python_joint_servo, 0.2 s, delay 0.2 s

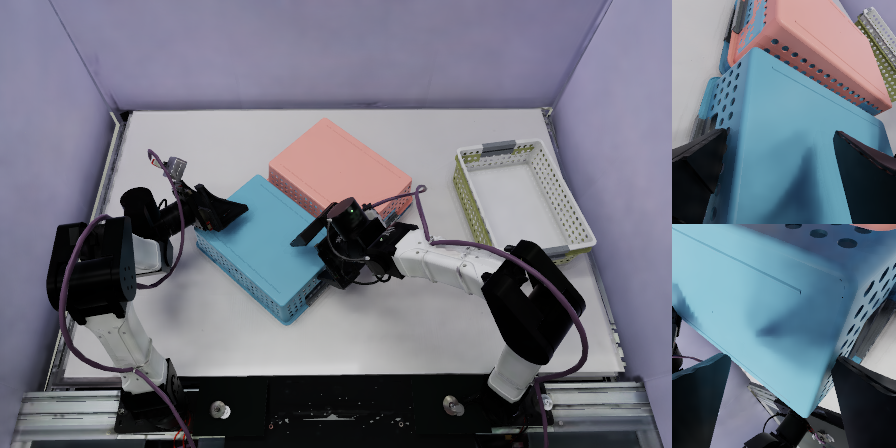R joints 45 99 61 -12 -3 89, 277 47 94, 42 50 -76, -51 -57 -65, 84. L joints 9 110 39 58 57 -29, 407 217 97, 66 -74 -12, -53 -57 63, 85. Camera -156 8 963, 51 -1 -86, -2 -100 1
right.servo_j([0.789, 1.733, 1.062, -0.203, -0.049, 1.551])
right.gripper.move(0.084)
left.servo_j([0.155, 1.922, 0.680, 1.016, 0.991, -0.506])
left.gripper.move(0.085)

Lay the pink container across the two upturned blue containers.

right.servo_j([0.791, 1.587, 1.023, -0.334, -0.023, 1.537])
right.gripper.move(0.083)
left.servo_j([0.205, 1.874, 0.794, 0.764, 1.020, -0.476])
